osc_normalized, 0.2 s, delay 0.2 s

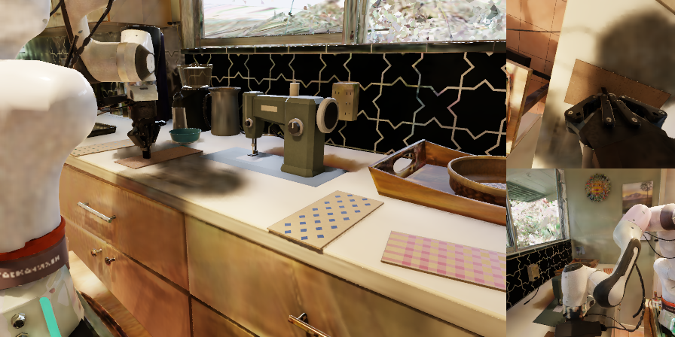R 404 423 16, 0 3 -100, 89 45 1, 0. Camera -74 -563 293, 65 70 -29, 73 -68 0

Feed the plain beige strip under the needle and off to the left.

[-0.042, 0.147, -0.006, -0.001, -0.004, -0.005, 1.00]
